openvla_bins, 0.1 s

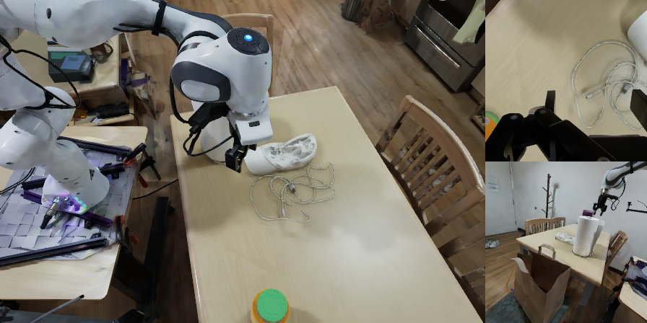R 6 -7 778, -1 56 83, 50 -72 49, 74. Camera 938, -1 -57 -82

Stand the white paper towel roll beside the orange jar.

125 117 132 128 124 124 216
